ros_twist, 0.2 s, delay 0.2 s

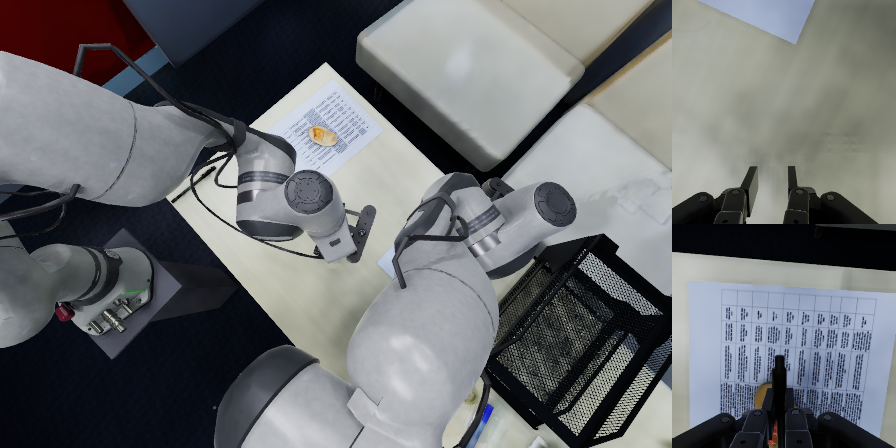R 629 -268 55, -1 0 -100, 3 -100 0, 11. L 429 -25 48, 4 -11 -99, -93 -36 0, 29. Camera 340 -113 852, 14 12 -98, 67 -75 0

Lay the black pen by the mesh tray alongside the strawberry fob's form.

right_twist: {linear: {x: -0.008, y: 0.142, z: -0.002}, angular: {x: 0.00, y: -0.02, z: -0.07}}
right_gripper: {position: 0.000}
left_twist: {linear: {x: -0.032, y: 0.134, z: 0.000}, angular: {x: 0.00, y: 0.06, z: 0.39}}
left_gripper: {position: 0.028}
